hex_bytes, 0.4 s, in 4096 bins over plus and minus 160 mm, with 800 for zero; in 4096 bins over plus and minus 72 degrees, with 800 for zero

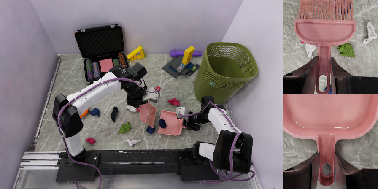R 279 910 355, -50 86 13, 19 -3 98, 26. L 1 759 406, 45 89 -10, -21 -1 -98, 21. Camera 947, 2 85 52, 100 -3 0

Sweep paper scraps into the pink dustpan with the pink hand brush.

8058058028038007FF8BC800800800800800800FFF
